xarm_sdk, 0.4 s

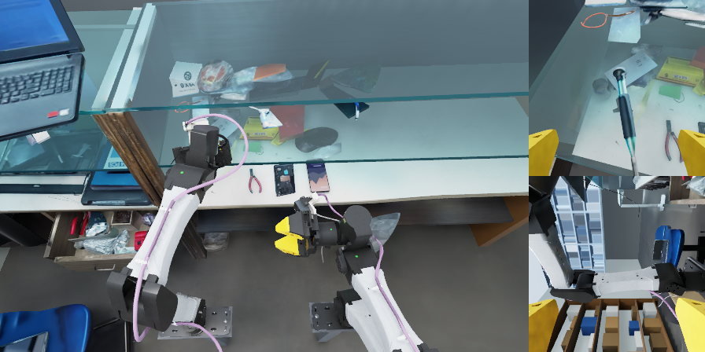R 147 -32 247, 0 100 1, 0 1 -100, 92. L 403 169 277, 81 19 -56, 20 -98 -4, 93. Camera -132 -1 956, 54 0 -84, -4 -100 -3
right.set_servo_cartesian([147.4, -31.7, 247.5, -89.7, 0.1, 0.0])
right.set_gripper_position(843)
left.set_servo_cartesian([402.9, 169.4, 276.7, -175.6, -55.7, 7.6])
left.set_gripper_position(847)

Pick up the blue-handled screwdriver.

right.set_servo_cartesian([147.4, -31.7, 247.5, -89.6, 0.1, 0.0])
right.set_gripper_position(850)
left.set_servo_cartesian([405.6, 163.9, 276.7, -179.1, -55.4, 10.0])
left.set_gripper_position(850)
